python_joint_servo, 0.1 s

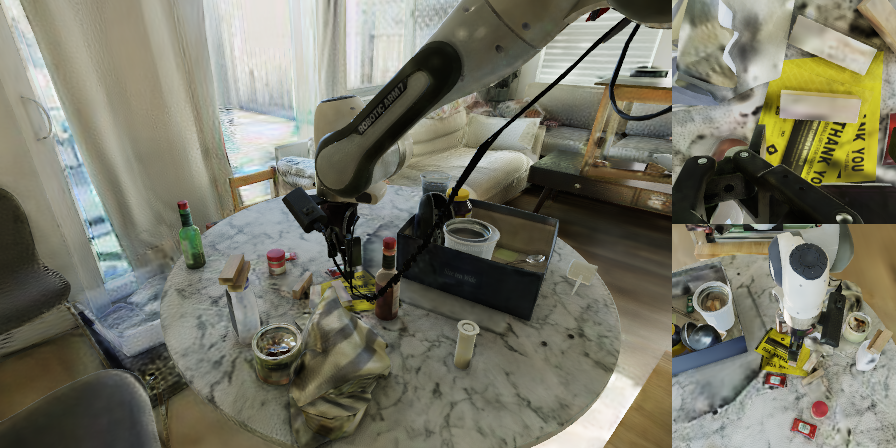R joints 6 32 4 -105 -4 137 118, 636 114 81, 0 0 -100, 96 -28 0, 88. Camera 111 525 526, 71 -54 -46, -62 -79 -2
arm.servo_j([0.105, 0.560, 0.078, -1.836, -0.065, 2.394, 2.057])
arm.gripper.move(0.088)

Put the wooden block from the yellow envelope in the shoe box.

arm.servo_j([0.108, 0.571, 0.072, -1.837, -0.066, 2.414, 2.071])
